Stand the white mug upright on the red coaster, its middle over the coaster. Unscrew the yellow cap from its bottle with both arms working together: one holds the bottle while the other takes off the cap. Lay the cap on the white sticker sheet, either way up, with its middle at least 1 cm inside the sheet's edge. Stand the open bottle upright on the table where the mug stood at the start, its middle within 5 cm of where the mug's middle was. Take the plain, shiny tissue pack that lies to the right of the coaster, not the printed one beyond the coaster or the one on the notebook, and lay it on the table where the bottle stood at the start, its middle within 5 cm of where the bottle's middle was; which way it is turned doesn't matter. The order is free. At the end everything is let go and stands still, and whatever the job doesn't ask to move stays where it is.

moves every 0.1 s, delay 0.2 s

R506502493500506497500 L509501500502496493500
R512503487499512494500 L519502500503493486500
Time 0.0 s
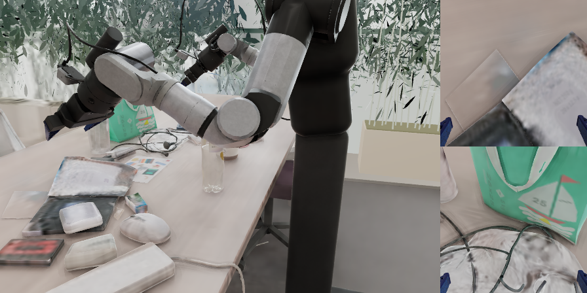C518 R453562620420560504505499600103e566539599 L404563469432559544555501583103e508545424

R513503479498513493500 L521499502503493485500
R513502481499513493500 L520499502503492485500
R511500480498513494500 L520499501503492485500
R512501481498513494500 L521499501504492485500
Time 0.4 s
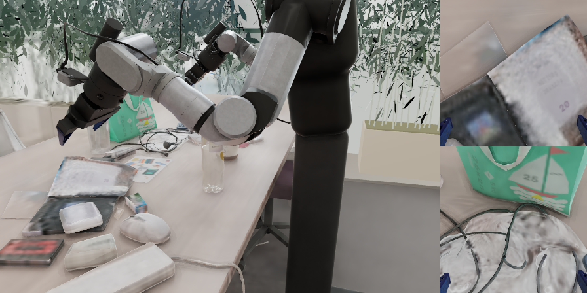C518 R459564616428567518523499597103e564541596 L412565469441570541545487588103e506544425

R512501481498513494500 L521500502504492485500
R512501480497513494500 L521500502504493485500
R512502480496513495500 L521500503504493485500e491489490
R512502482496513495500e484497497 L521501502503492484500e491487486
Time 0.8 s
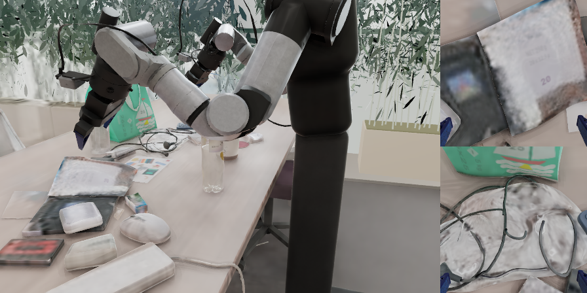C518 R465565609441575530543499590103e558543592 L421566469453580538529473592103e503543426

R512502482496513494500e488482519 L522503499502492484500
R513501484497513494500 L522502501503492484500
R514502485497513494500 L521501501504492484500e494491492
R515503487497513494500 L521501502504492484500e495489487
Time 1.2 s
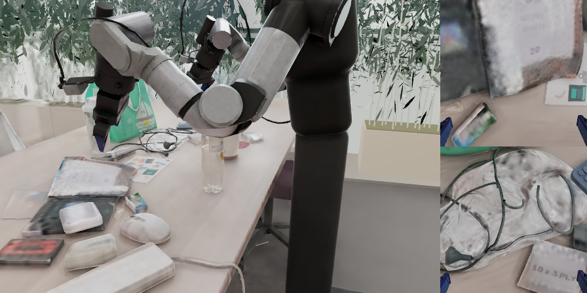C518 R471567601454582535561501579103e552538594 L431566470469587538509463592103e500539423

R514502485496513495500 L521503498502492484500
R514502486496513495500e483463513 L522503500503493484500
R513502486496513495500e484469508 L521502500503492484500
R513502486495513496500 L522503499503492484500e500490485
